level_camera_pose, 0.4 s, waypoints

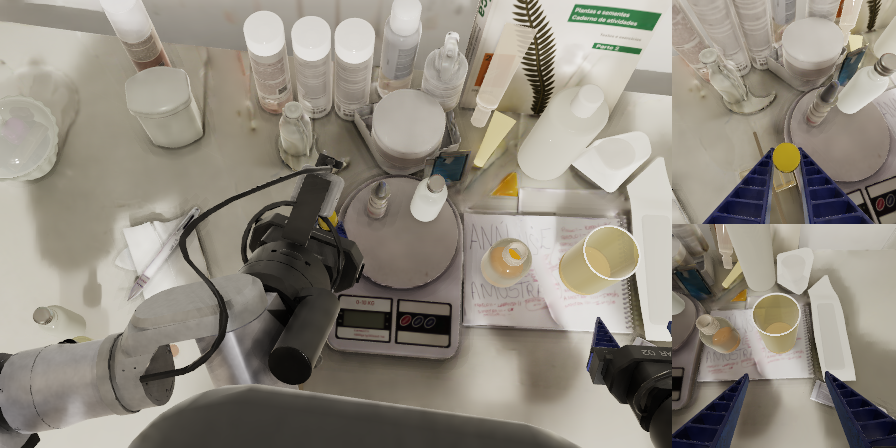R 331 752 110, 4 71 71, 100 0 -5, 78. L -9 774 236, 26 71 65, 93 0 -37, 25. Camera 889, 0 96 29, 100 0 0
R583688278504571571600500495078 L498694309526571565593500463025

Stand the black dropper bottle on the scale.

L519697302546571553576500435000
